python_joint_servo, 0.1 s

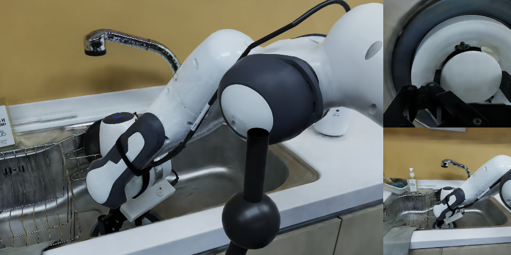R joints 25 66 -1 -74 1 145 -2, 663 297 75, 4 1 -100, -42 91 0, 75. Camera -45 417 742, 82 -35 -45, -39 -92 0
arm.servo_j([0.433, 1.159, -0.017, -1.297, 0.019, 2.525, -0.035])
arm.gripper.move(0.075)

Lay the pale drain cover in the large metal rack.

arm.servo_j([0.429, 0.946, -0.010, -1.469, 0.015, 2.498, -0.063])
arm.gripper.move(0.035)
